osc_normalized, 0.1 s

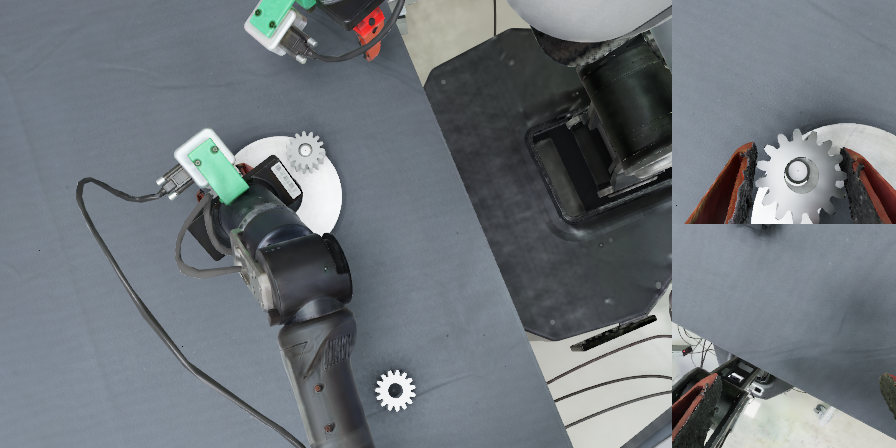R 163 -151 103, -6 24 -97, 36 -90 -24, 83. L 335 -51 49, 18 -61 -77, -96 -29 0, 42. Camera 294 153 823, -6 -16 -99, -93 38 0

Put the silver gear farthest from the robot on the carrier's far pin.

[0.000, 0.000, 0.000, 0.000, 0.000, 0.000, -1.00, 0.000, -0.003, -0.010, 0.000, 0.000, 0.000, 0.41]
